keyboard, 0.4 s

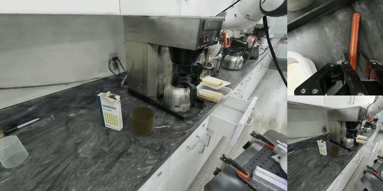R 306 421 856, -34 90 -28, -38 14 91, 25. Camera 438, -1 48 88, 100 1 0

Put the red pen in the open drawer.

> a1 f1 w1 x25
